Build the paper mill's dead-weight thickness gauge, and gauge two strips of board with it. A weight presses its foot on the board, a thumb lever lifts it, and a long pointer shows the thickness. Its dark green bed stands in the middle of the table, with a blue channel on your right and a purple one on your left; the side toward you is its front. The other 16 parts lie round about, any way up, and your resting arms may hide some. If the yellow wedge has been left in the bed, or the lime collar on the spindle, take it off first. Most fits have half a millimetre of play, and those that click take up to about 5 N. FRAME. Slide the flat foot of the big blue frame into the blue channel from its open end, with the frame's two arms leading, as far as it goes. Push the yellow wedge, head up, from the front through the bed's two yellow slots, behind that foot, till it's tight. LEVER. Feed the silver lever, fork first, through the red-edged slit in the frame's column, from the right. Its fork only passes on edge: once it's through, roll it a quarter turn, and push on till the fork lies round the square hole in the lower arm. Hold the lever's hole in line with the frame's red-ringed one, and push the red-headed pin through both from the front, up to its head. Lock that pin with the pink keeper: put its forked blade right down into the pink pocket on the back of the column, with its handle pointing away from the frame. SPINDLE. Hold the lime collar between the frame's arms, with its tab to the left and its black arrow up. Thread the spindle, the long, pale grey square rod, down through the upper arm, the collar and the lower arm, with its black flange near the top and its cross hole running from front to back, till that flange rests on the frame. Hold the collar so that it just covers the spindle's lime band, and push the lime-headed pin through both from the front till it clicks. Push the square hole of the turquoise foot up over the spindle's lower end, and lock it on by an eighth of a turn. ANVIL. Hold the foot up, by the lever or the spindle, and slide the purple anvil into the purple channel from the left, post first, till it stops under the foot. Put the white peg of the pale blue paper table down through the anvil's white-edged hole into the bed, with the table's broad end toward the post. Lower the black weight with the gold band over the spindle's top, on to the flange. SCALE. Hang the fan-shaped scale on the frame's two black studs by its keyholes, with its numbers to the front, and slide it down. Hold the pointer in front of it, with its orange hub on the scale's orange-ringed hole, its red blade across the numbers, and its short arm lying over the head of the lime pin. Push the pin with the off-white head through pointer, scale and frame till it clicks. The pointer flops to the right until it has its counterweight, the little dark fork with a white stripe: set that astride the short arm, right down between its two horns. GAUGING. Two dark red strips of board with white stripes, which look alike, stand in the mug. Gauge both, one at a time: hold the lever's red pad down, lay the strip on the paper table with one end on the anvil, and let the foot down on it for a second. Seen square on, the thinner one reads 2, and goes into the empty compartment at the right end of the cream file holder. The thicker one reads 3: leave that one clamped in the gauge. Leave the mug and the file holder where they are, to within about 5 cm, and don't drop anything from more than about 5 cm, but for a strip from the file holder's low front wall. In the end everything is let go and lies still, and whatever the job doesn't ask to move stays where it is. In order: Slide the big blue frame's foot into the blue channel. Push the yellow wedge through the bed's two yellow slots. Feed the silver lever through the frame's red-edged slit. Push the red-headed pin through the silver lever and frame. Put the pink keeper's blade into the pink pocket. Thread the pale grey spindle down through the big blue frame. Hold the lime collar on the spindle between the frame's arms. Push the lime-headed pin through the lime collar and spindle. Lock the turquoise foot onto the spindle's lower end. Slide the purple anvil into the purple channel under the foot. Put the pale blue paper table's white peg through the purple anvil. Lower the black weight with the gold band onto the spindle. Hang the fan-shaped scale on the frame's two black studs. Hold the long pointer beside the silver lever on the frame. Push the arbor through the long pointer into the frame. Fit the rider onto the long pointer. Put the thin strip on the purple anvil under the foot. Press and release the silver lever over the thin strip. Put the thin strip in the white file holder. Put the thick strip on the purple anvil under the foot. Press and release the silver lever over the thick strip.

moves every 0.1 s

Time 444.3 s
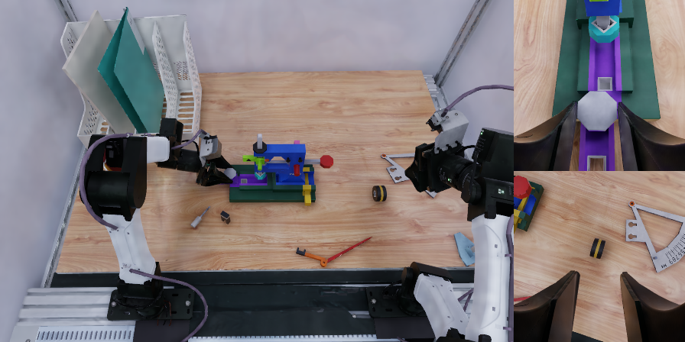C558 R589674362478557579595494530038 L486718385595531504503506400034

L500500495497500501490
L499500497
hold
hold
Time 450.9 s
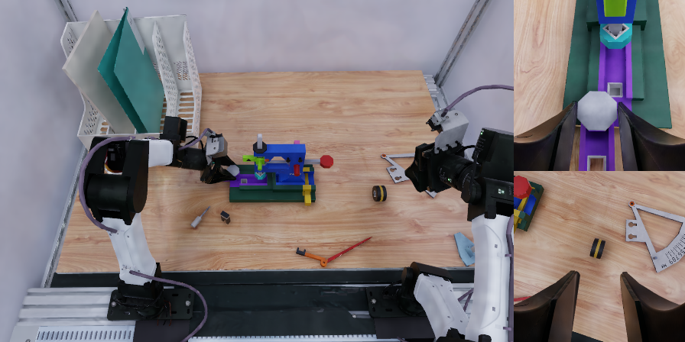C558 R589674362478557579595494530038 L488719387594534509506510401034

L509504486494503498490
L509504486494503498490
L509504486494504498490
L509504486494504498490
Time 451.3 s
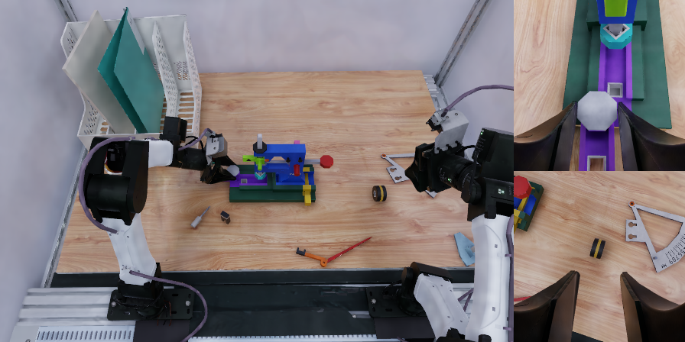C558 R589674362478557579595494530038 L488719387594534509506510401034

L509504486494504498490
L509504487495504498490
L509504487495504498490
L509504487495504498490
L509504487495504498490
L507503490496503498490
L504503494498502499490
L502502496498501499490
L500502497499501500490
L498501497
L496501497
L494500496498501499490
L493499496
L491499495496501499490
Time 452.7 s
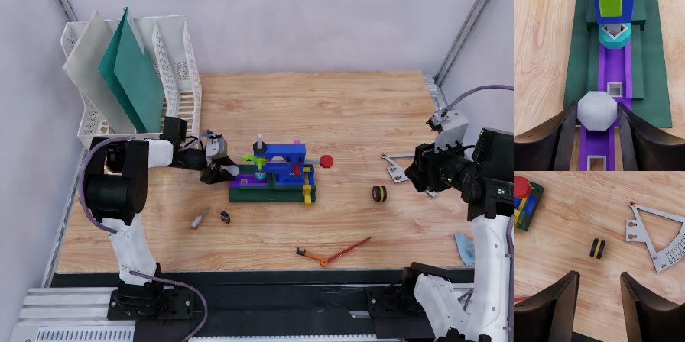C558 R589674362478557579595494530038 L488719387594534509505512401034

L491499494495501498490
L491499493494501498490
L490499495494501498490
L489498497495501498490
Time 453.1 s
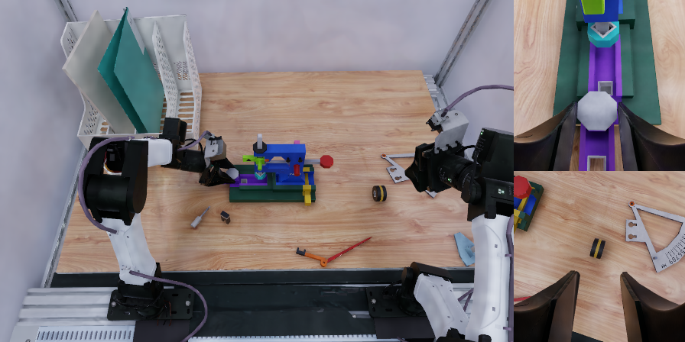C558 R589674362478557579595494530038 L487719384594534506503508400034

L490498499495500497490
L493498501497500497490
L496498502498500496490
L498498503499500496490
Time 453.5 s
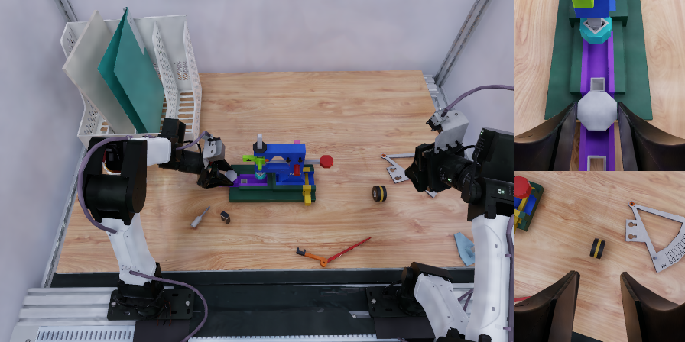C558 R589674362478557579595494530038 L486719383594535504502506400034

L499499503499500497490
L499499503499500497490
L500499503499500496490
L500500503498499497490
L500500502498499497490
L500500502498499497490
L500500501498500497490
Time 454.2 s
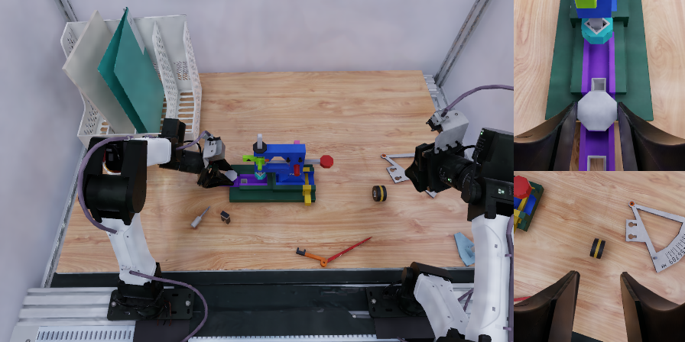C558 R589674362478557579595494530038 L486719383594535505503506400034

L499500501498500497490
L499500501498500497490
L499500501498500497490
L499500501498500497490
L500500502499500497490
L501499502
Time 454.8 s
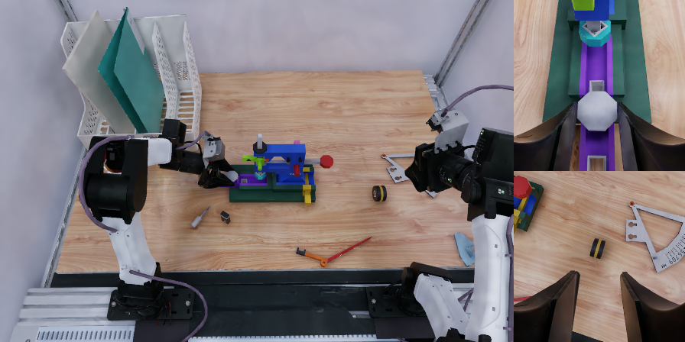C558 R589674362478557579595494530038 L487719383594533503502505400034

L502499503
L502500504
L502500504
L503500504
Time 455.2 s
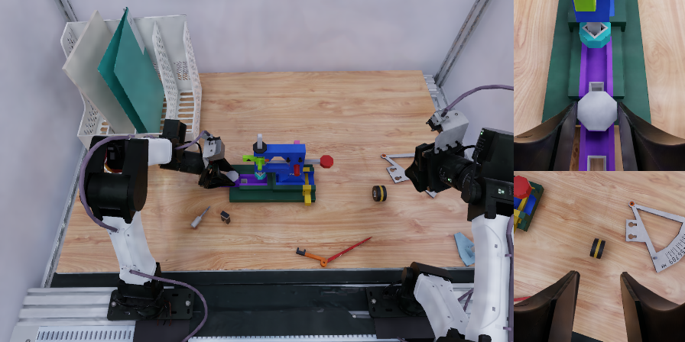C558 R589674362478557579595494530038 L487719383595532503502504400034

L503500504
L503500504
L504500503
L505500502
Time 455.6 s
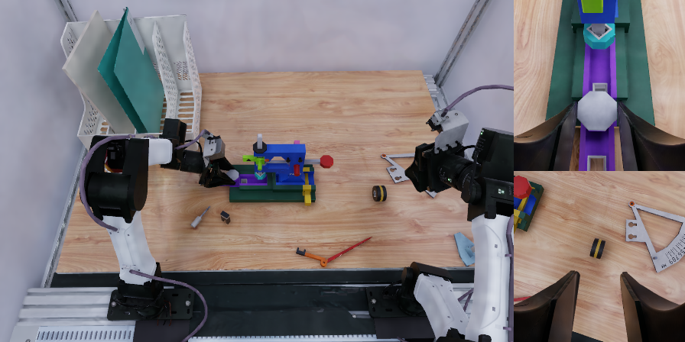C558 R589674362478557579595494530038 L487718384595531504503504400034

L505501500
L506501499
L506501499
L506501499
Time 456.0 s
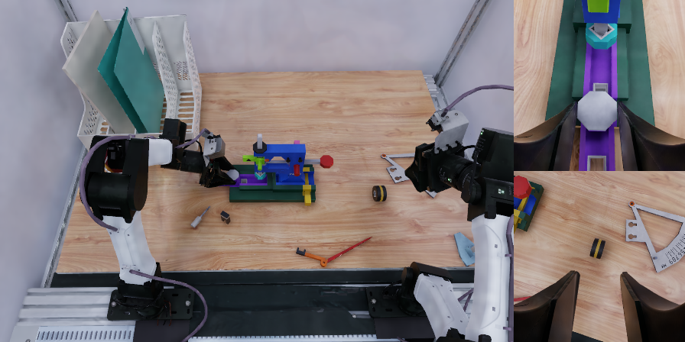C558 R589674362478557579595494530038 L487719384595531505504502400034

L506501499503501501490
L505501499503501501490
L505501499503501501490
L506501498504502501490
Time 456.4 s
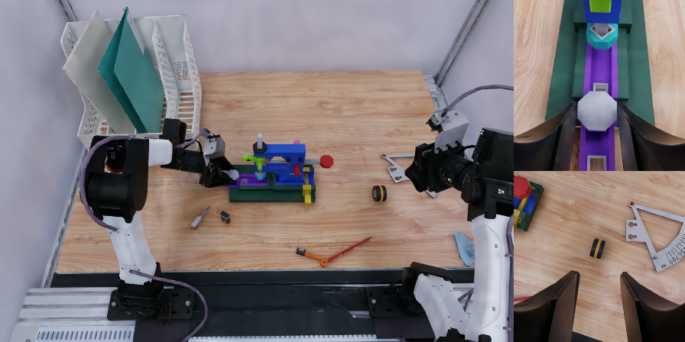C558 R589674362478557579595494530038 L487719384595531505505502400034

L506501498504502501490
L506501498504502501490
L505501498503502501490
L505501498503502501490
L505500498504502501490
L505501498504502501490
L505501498504502501490
L505500497504502501490
L505500495504502501490
L506500495504502501490
L507500495504502501490
L508500496503502501490
L508500496502502501490
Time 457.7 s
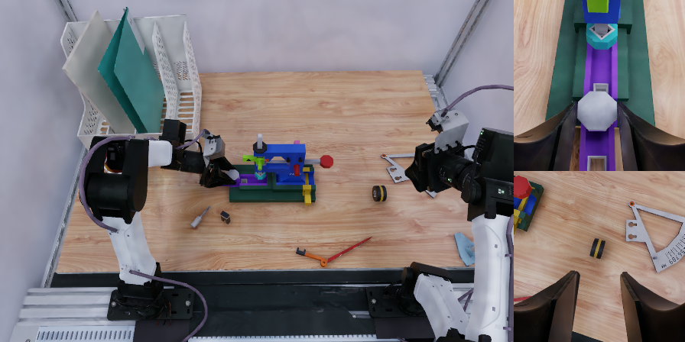C558 R589674362478557579595494530038 L488719384595531505505503400034

L509500496502502501490
L510500495503502501490
L510500495503502501490
L510500495503503501490
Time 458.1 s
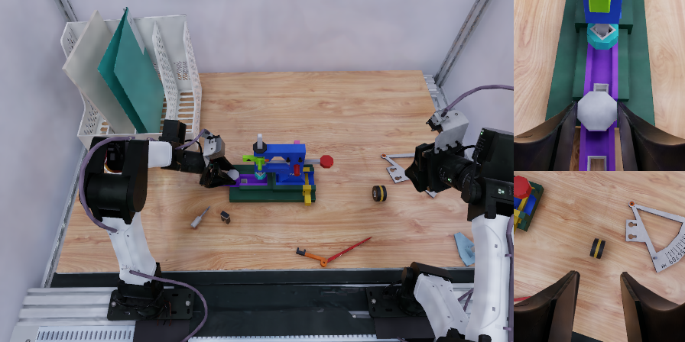C558 R589674362478557579595494530038 L488719384595531506506502400034

L510500495503503501490
L510500495503503501490
L510500495503503501490
L510500495503503501490
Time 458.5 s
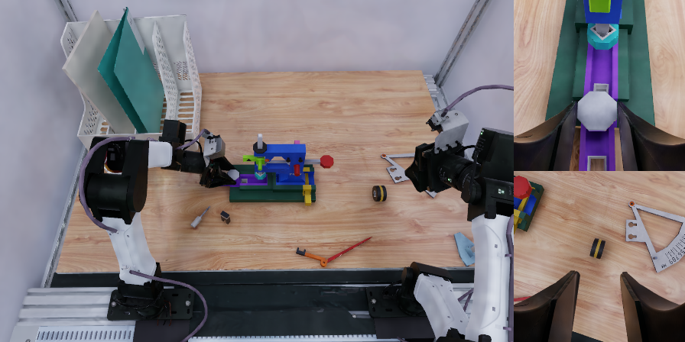C558 R589674362478557579595494530038 L488719384595531506506502400034

L509500495503503501490
L509500495503503501490
L509500495503503501490
L509500495503503501490
L509500495503503501490
L509500495503503501490
L509500495503503501490
L506500497502502501490
L503500499502501500490
L500500499
L497500500501500500490
L496500499
L495500498502501500490
L494500498
L494500498
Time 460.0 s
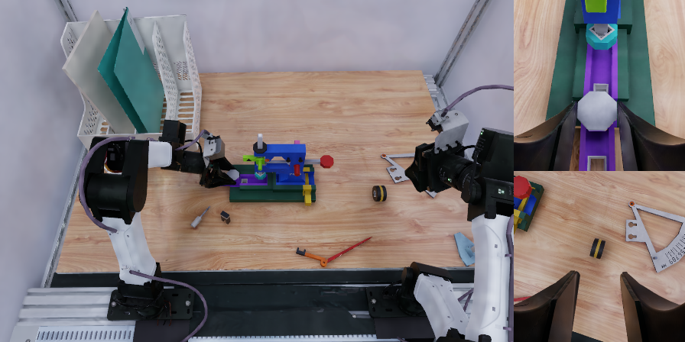C558 R589674362478557579595494530038 L488719384595530506505504400034

L495500498
L495500498
L495500499
L494500499499500501490
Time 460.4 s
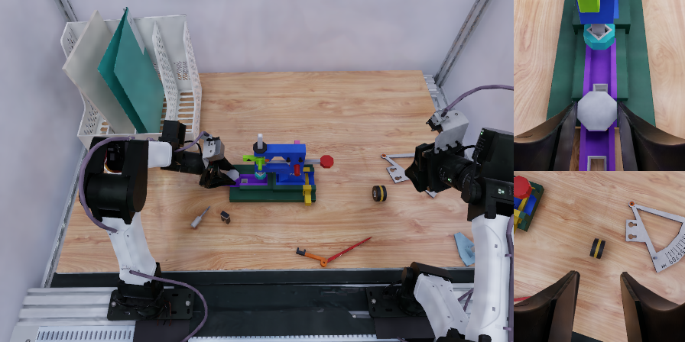C558 R589674362478557579595494530038 L488718384595530505504506400034

L494500499
L494500499
L494500500
L495500502
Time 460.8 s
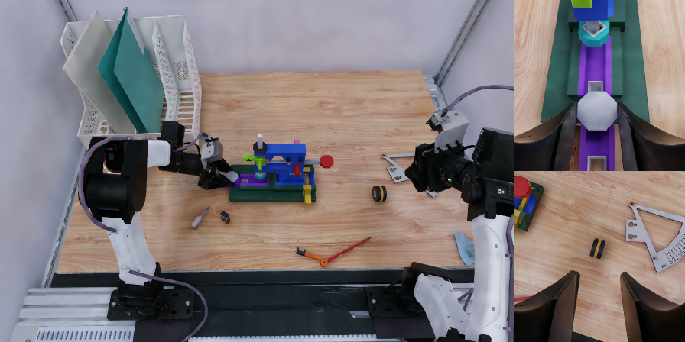C558 R589674362478557579595494530038 L487719382595530504503504400034

L498499503501500501490
L500499503
L503499503502501500490
L504499502
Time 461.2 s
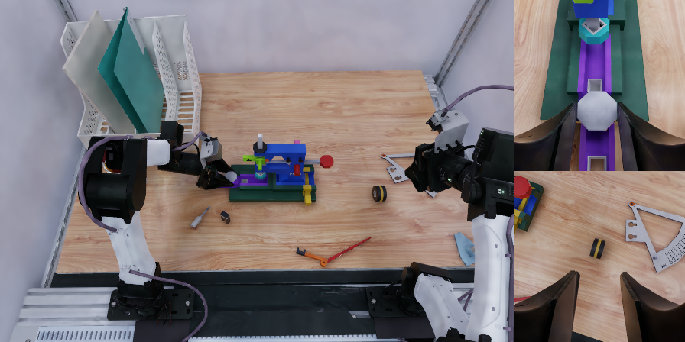C558 R589674362478557579595494530038 L486719382595530504503504400034

L505499503
L506499502
L507499502
L507499502
L506500502
L507500501
L507500500
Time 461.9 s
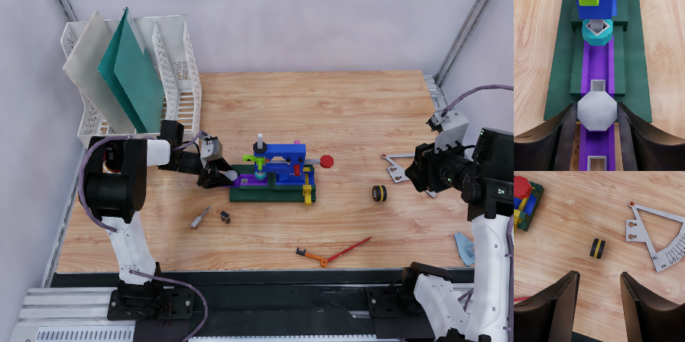C558 R589674362478557579595494530038 L486718383595530505503504400034

L506501499
L505501499
L505501498
L504501498
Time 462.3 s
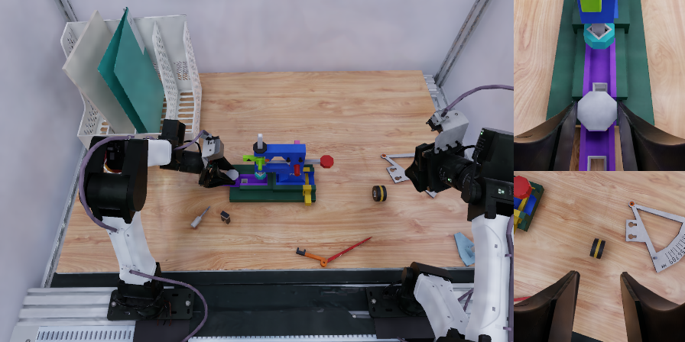C558 R589674362478557579595494530038 L487718384595530505503505400034

L503502497
L501501497
L501500498
L501500497
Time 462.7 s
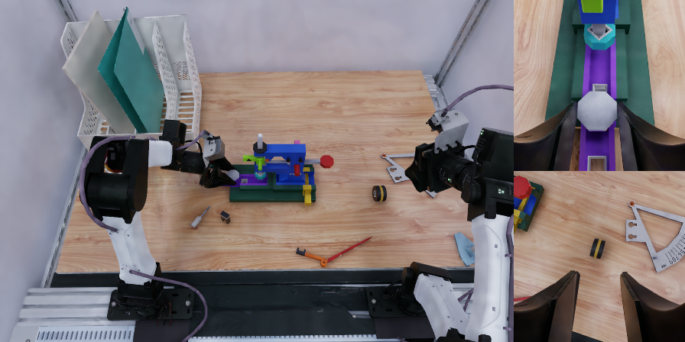C558 R589674362478557579595494530038 L488719384595530505504504400034

L501500497
L500500498
L500500498
L500500498
L501500498
L500500498
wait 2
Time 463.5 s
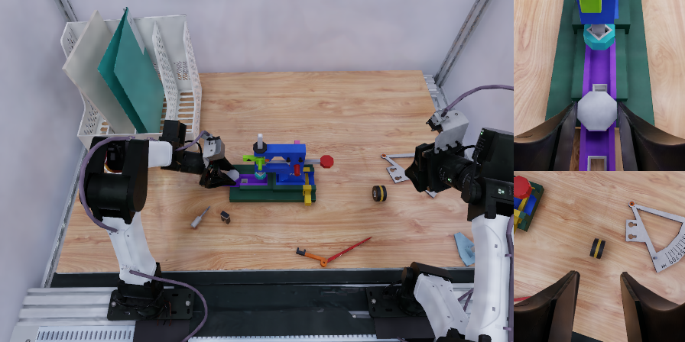C558 R589674362478557579595494530038 L488718383595530505504505400034

L501500499
L502500500
L503500500
L504500500
L505500499
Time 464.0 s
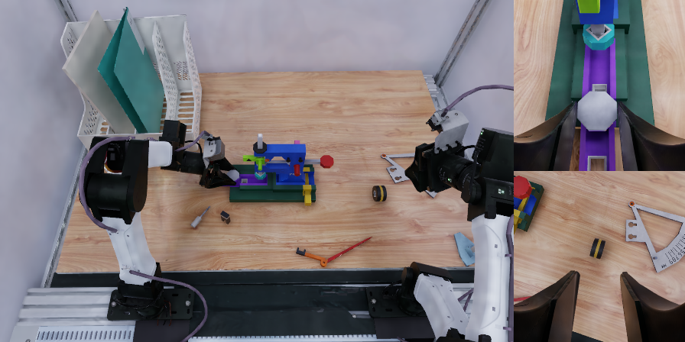C558 R589674362478557579595494530038 L488718383595530505503506400034

L505501498
L506501498
L507501498
L507501498
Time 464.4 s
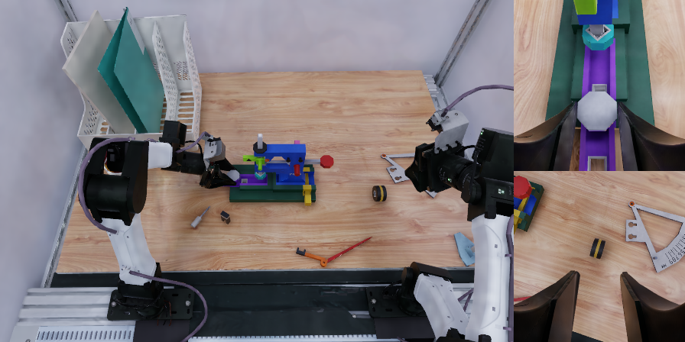C558 R589674362478557579595494530038 L488719383595531505503507400034

L508501497
L506501498
L504501499
L504501499
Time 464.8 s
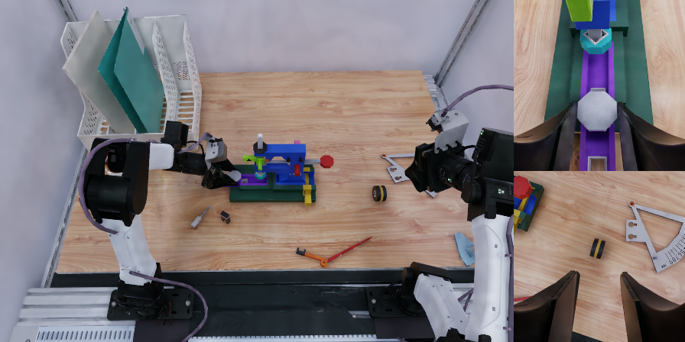C558 R589674362478557579595494530038 L489719383595531505503507400034

L504501499
L503501499
L503501499
L503501499
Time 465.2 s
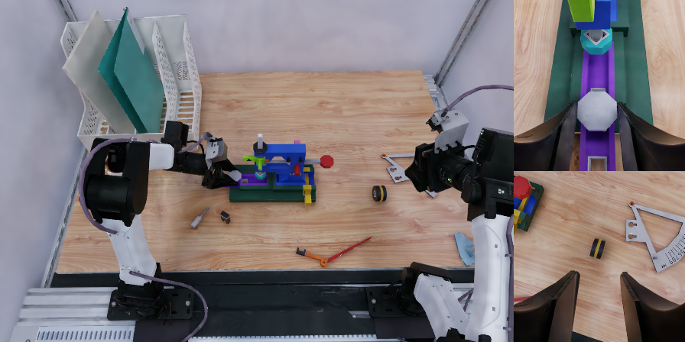C558 R589674362478557579595494530038 L489719383595531505504506400034

L503501499
L503501499
L502501499
L502501499
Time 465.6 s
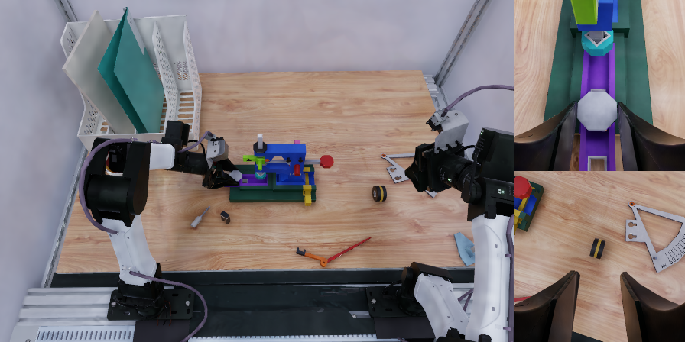C558 R589674362478557579595494530038 L490719383595531505504505400034

L501501498
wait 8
L502500500
L504500501
L505500501
L506500501500501498490
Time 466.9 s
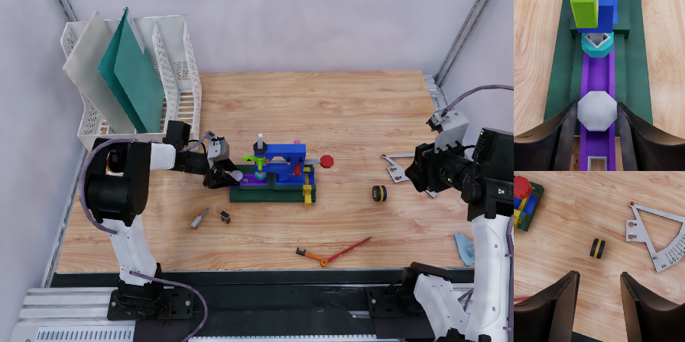C558 R589674362478557579595494530038 L490719383595531505504505400034

L506499501
L506499502
L507499502
L508499502
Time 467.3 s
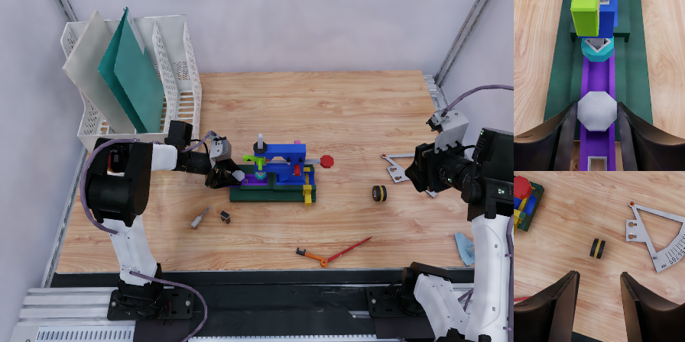C558 R589674362478557579595494530038 L492719383595531505504504400034

L509499502
L509499502
L509499502
L509499502
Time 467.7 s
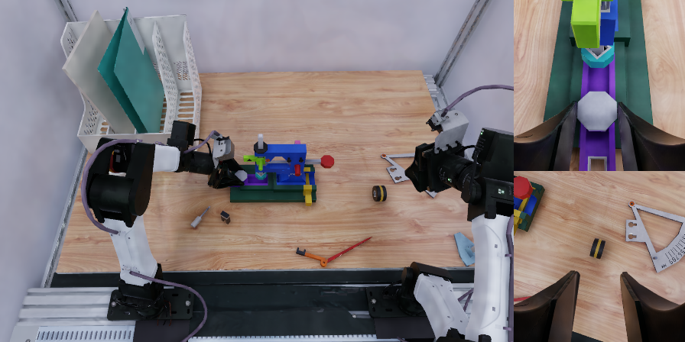C558 R589674362478557579595494530038 L493719383595531505504504400034

L509499502
L510499502
L509500501
L509500501
